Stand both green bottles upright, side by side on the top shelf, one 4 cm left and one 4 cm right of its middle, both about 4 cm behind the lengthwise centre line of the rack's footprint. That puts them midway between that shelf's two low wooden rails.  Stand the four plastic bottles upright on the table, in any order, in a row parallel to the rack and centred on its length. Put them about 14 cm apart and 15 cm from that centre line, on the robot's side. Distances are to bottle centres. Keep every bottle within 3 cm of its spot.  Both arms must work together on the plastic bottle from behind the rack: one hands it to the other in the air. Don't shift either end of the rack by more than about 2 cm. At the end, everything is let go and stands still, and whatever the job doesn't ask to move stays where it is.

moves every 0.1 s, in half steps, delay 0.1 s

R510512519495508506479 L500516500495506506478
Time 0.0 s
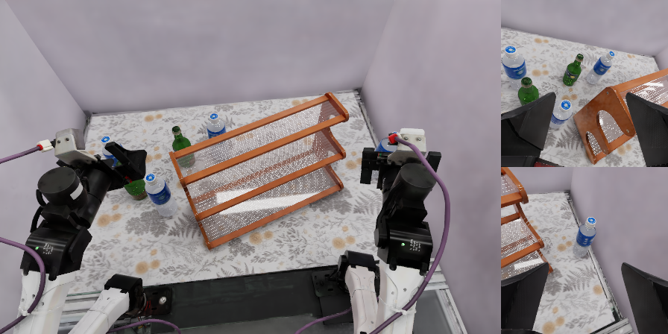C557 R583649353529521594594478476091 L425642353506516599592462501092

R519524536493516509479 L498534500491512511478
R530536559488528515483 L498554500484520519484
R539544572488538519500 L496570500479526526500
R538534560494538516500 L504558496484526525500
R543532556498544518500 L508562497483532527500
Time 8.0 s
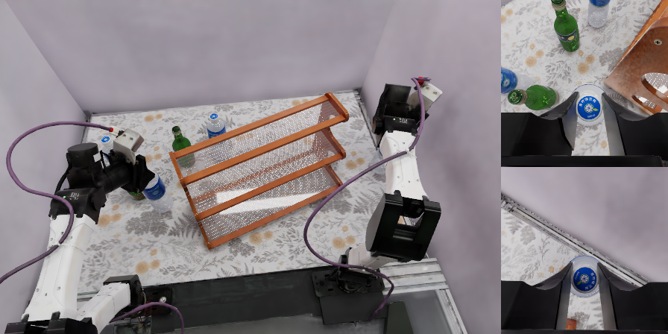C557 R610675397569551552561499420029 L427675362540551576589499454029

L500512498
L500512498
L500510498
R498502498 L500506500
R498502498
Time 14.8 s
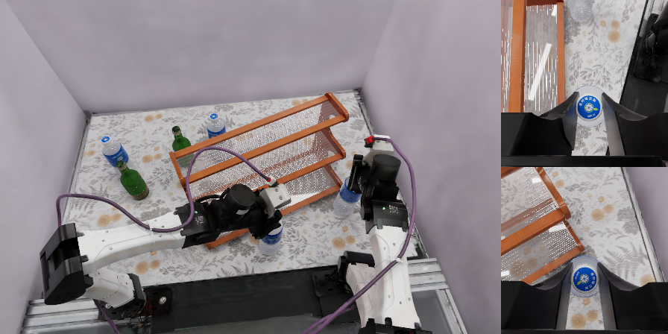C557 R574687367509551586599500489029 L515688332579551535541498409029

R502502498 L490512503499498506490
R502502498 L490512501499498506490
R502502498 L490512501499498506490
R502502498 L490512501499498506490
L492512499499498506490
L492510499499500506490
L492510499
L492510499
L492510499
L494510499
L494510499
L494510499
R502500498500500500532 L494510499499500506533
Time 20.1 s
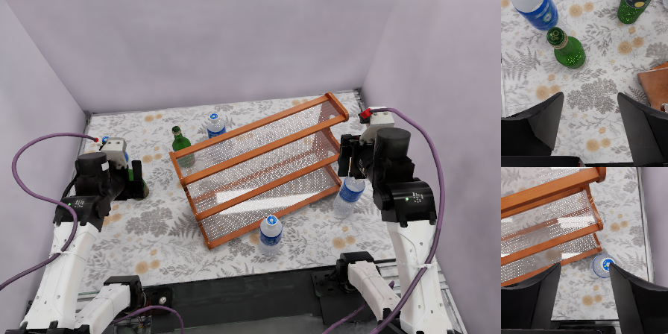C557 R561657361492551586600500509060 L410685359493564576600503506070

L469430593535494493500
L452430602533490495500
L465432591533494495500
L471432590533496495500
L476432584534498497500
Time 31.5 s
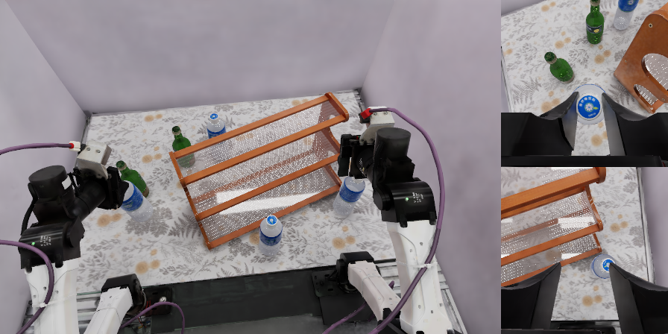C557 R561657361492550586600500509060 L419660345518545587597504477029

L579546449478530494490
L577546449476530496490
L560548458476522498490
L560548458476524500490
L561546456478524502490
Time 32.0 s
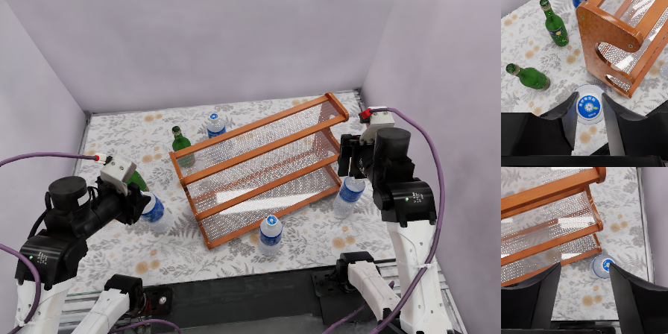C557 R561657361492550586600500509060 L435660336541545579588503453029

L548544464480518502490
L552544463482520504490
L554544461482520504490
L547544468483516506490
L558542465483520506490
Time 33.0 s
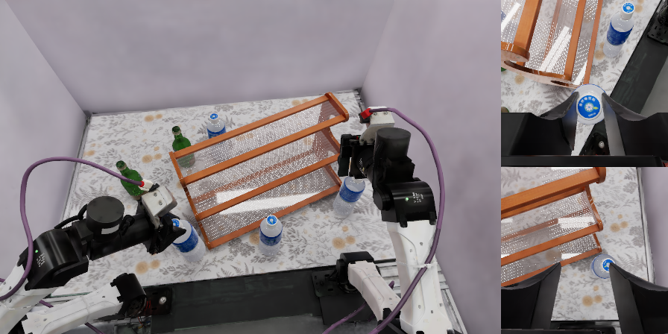C557 R561657361492550586600500509060 L460663318571548551559500419029

L581556496493516505490
L582564504496514504490
L579570512496512504490
L557556510498508504490
L547554509498506502490
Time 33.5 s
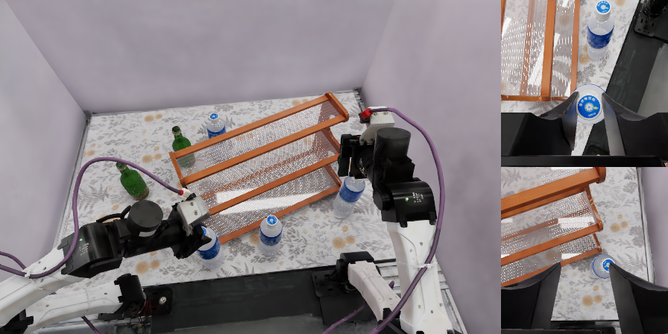C557 R561657361492550586600500509060 L473671317575552541548500412029

L538548506500506500490
L536554505500506500490
L528552505498506504490
L522550502497506506490
L516546502497504506490
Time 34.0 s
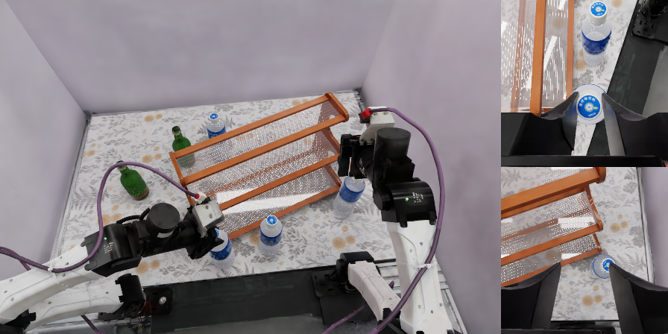C557 R561657361492550586600500509060 L480678318577551538545499411029

L512546501
L508548501497502506490
L506544501497502508490
L504542500497502508490
L502542500497500506490
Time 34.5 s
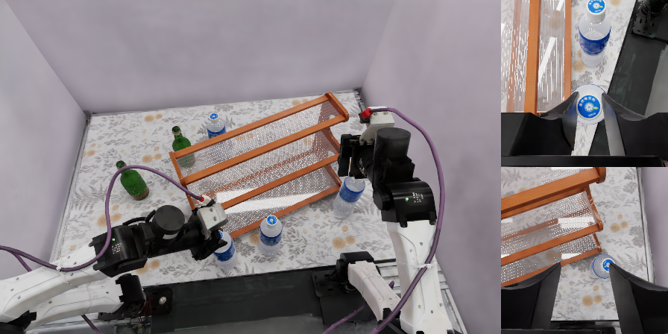C557 R561657361492550586600500509060 L481682318578550538544499410029

L502546500497500506490
L500544498497500508490
L498534498497500508490
L500524498497500506490
L500524500
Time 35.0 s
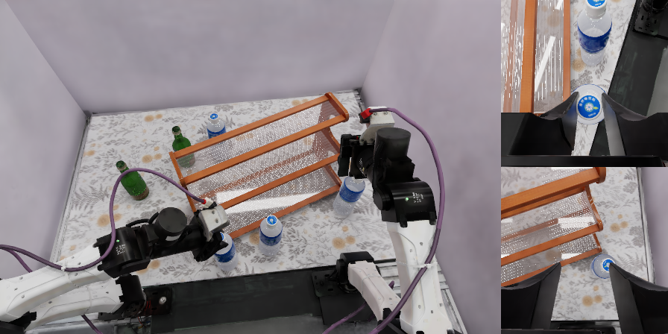C557 R561657361492550586600500509060 L482685318578551537544499410029

L498524498497500506490
L498524498497500506490
L498524498497500506490
L498520498497500506490
L498514500
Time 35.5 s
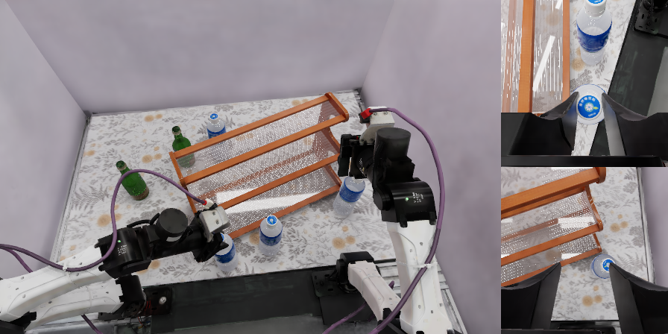C557 R561657361492550586600500509060 L482686318577551537543499410029

L500506502
hold
hold
L498502500500500502532
L498502500500500502532
L498502500500500502530
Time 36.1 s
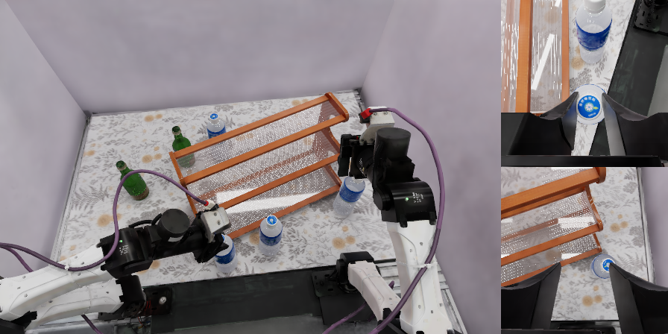C557 R561657361492550586600500509060 L482687318577552536543499410029

L488518495495500510500
L465502485493498513500
L450480479493498513500
L425466485495488510500
L406466493495478508500
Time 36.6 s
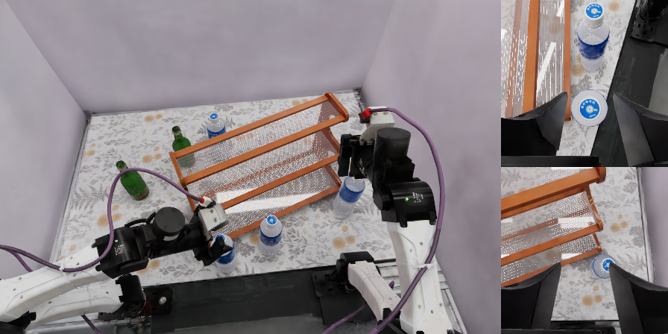C557 R561657361492550586600500509060 L482680318580546538543499410060

L408494499493474511500
L402524521490462515500
L402544535488452515500
L399556546489442513532
L399566550489438509532
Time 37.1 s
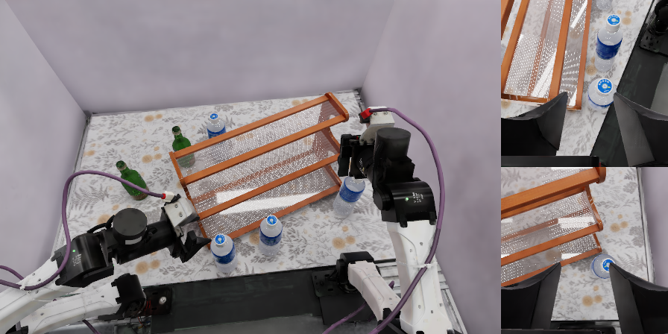C557 R561657361492550586600500509060 L469670320577538552556501417064

L399578550489436509524
L400580553487436509500
L402576553489436509500
L405572551491436507500
L409572551493436505500
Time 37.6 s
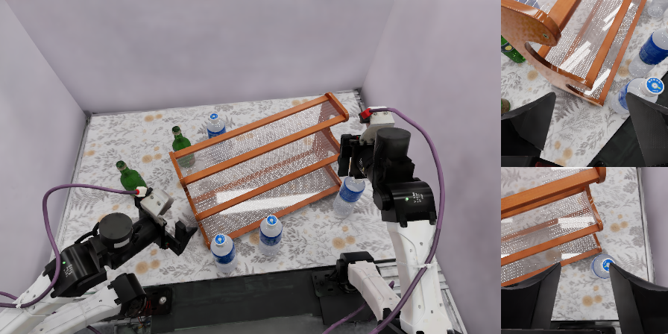C557 R561657361492550586600500509060 L454675330556535575581500441092

L411568550496436504500
L412564554498436502500
L412562554498436500500
L416564554500436500500
L418564554502436500500
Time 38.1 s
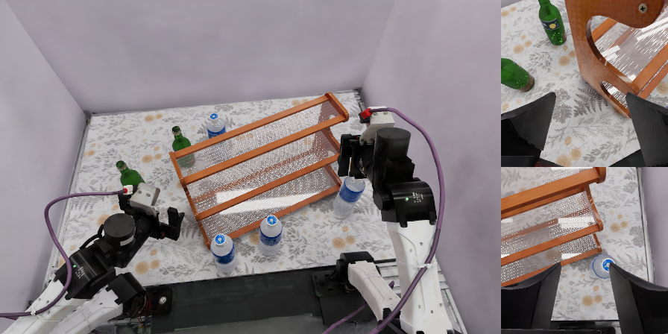C557 R561657361492550586600500509060 L441682339530533589595500468092

L421566553502436500500
L420570555502436500500
L419572552502434502500
L417572550504436502500
L417568544506436501500
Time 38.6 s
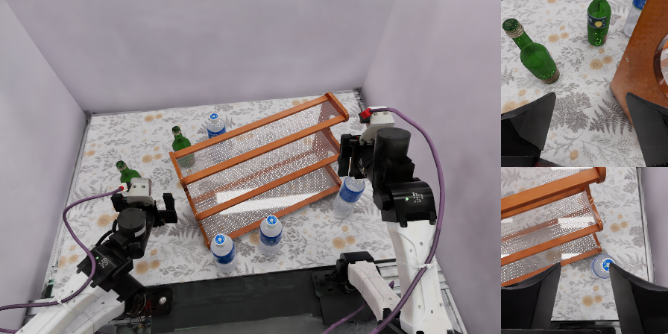C557 R561657361492550586600500509060 L429692350495529596600501505092

L418562538508440501500
L431548525506450499500
L440540518506456499500
L447536511506462499500
L449542505502466500500
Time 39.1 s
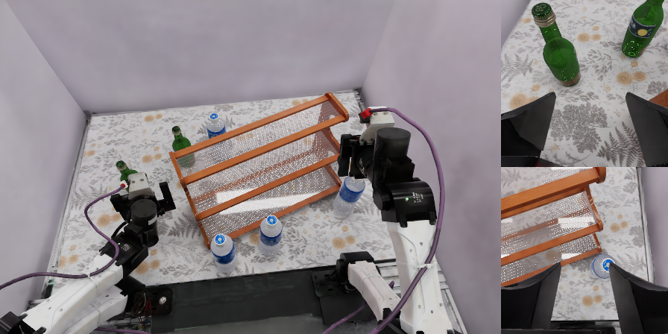C557 R561657361492550586600500509060 L419699358469525592595500532092

L452542499500470502500
L458538496498474502500
L463538492496478504500
L463538490496478504500
L461542488494478503500
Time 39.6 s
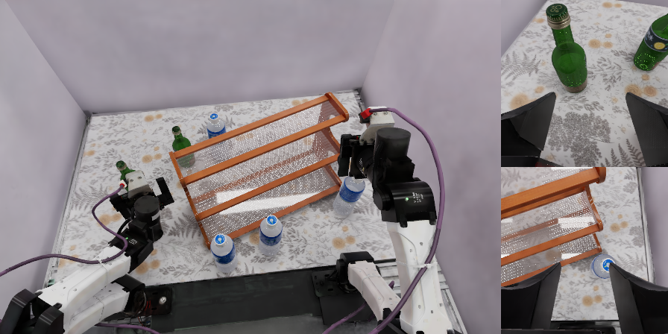C557 R561657361492550586600500509060 L415701362459521589591498542092

L461546488492478503500
L463546486492480503500
L468542483492484503500
L472540479490486503500
L476536478490488503500
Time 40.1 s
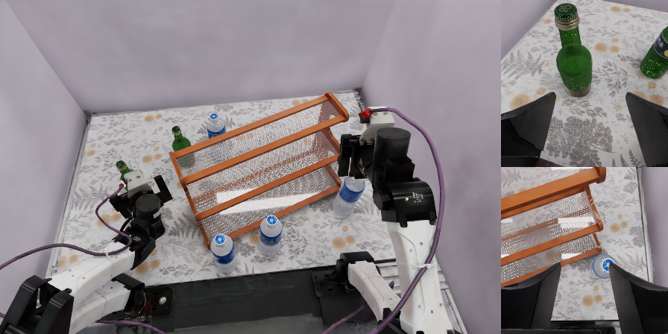C557 R561657361492550586600500509060 L413703363454519587588497548092

L476536478487488505500
L476538478487490505500
L478538478485490505500
L480536480485492505500
L485528485488494503500
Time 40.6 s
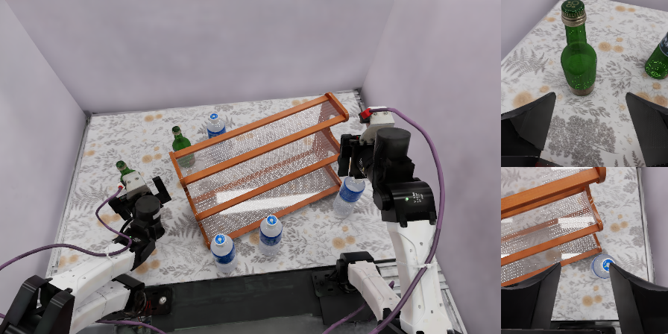C557 R561657361492550586600500509060 L411704362451519585586498550092

L491522489492496503500
L495516493494498501500
L498508498
hold
L502496502
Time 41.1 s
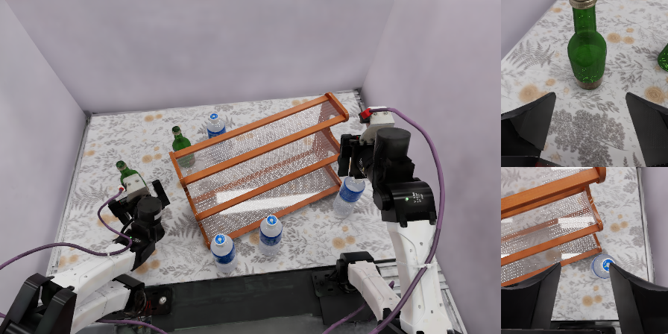C557 R561657361492550586600500509060 L409708360449523583585502553092

L502494502
L502494502
L502494502
L502494502
L502494502
L502494502
L502494502
L502494502
L502496502
L502498502
hold
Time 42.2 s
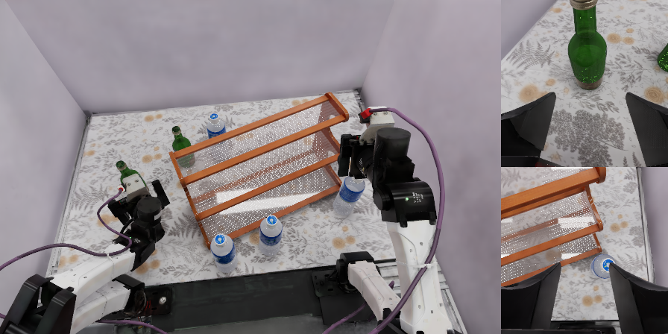C557 R561657361492550586600500509060 L409708360449523583585501553092

hold
L486508523
L472516543
L459526566
L462524581502506500500
L478508580508512501500
L488484583518514500500
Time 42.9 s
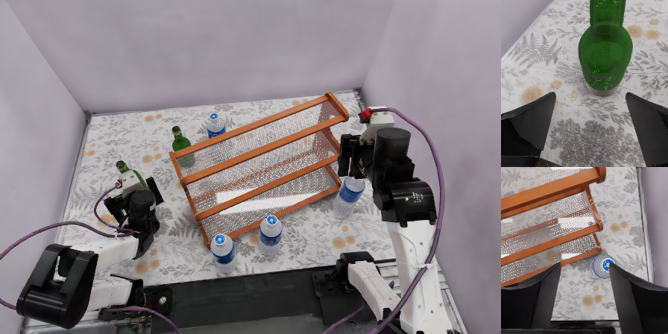C557 R561657361492550586600500509060 L401716364443529577582506558092

L492476582520514498500
L493480568516512500500
L493482556514510501500
L500480542512510501500
L503484534510508503500
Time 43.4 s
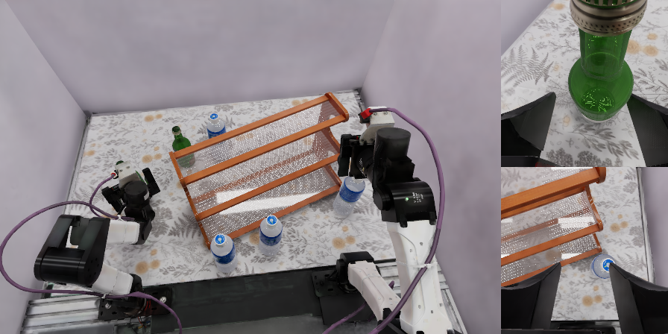C557 R561657361492550586600500509060 L396718375446527579583502556092

L503484526508508503500
L506484521508506503500
L504484517506506503500
L504484517506506503500
L505486515506506503500
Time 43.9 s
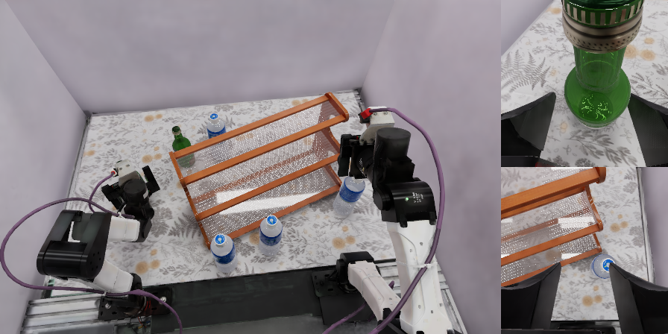C557 R561657361492550586600500509060 L396718377447526580584501555092

L505486515506506503500
L505488513506504501460
L503492510504502500460
L501496506502502500460
L500498502502500500460
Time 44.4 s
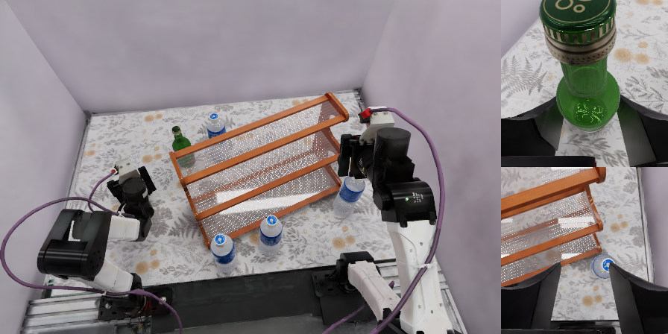C557 R561657361492550586600500509060 L397716379449524582585501553062

L500498500502500500460
L500498500502500500460
L500482500
L500466498
L501434492
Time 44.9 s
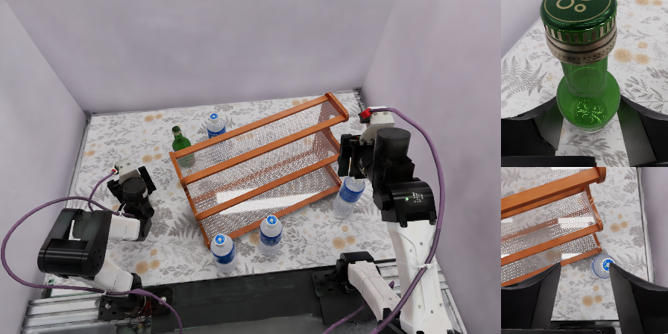C557 R561657361492550586600500509060 L397716379449524582585501553062

L501404486
L502384484506498501490
L503370492514498499490
L504396500516498500490
L502430502514496499490
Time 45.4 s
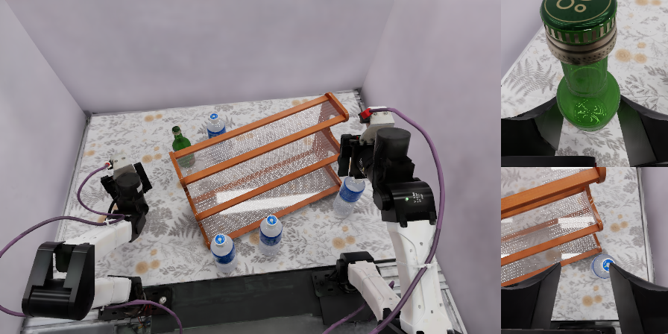C557 R561657361492550586600500509060 L397706375449528581585504552062

L502454502512496499490
L499456506514496499490
L501446512520496500490
L500438516524496498490
L500438516524496498490
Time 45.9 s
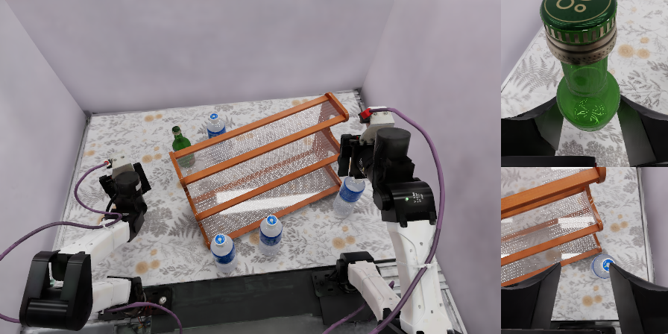C557 R561657361492550586600500509060 L397707373449532580585507551062

L500440516524496498490
L499452512520496500490
L497472508514496499490
L498490502
hold
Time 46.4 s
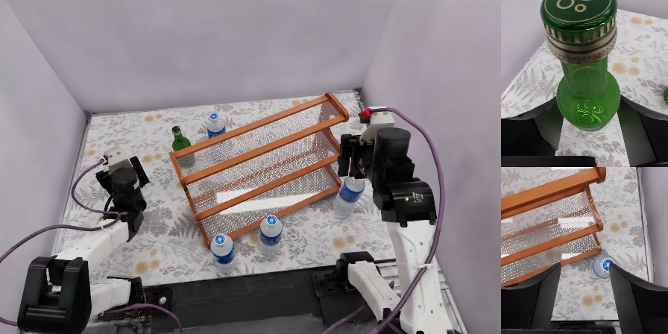C557 R561657361492550586600500509060 L397699376448523582585501553062

L502508498
L502508500
L502508500
L502508500
L502508500
L521488512498510500490
L538468526498516500490
L566436545498528500490
L587412559496538500490
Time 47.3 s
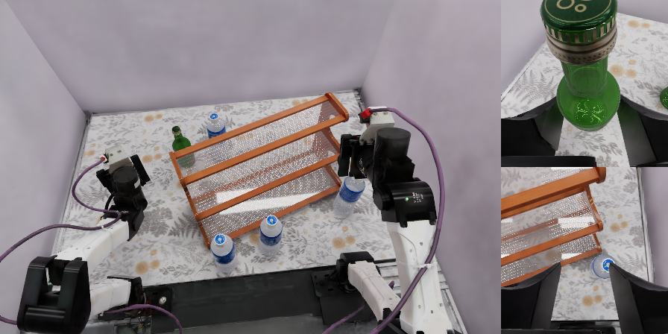C557 R561657361492550586600500509060 L399696377449522583585501552062

L599404560494544499490
L603414556490546503490
L606432548483546504490
L608446547479548508490
L613452541479550510490
